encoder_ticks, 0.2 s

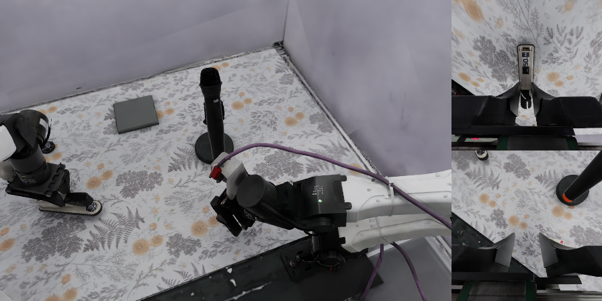R joints 66 42 25 -23 24 20, 150 -114 100, 67 47 -58, 58 -82 0, 55. L joints -11 105 80 -65 -14 -75, 325 252 70, 6 23 -97, 90 -42 -5, 26. Camera -124 -19 729, 55 -19 -82, -34 -94 -1
2803,2523,2330,1792,2324,2270,55,1926,3242,2959,1313,1891,1199,26

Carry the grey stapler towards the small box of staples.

2803,2523,2330,1792,2324,2270,56,1849,3216,2980,1283,1884,1155,0
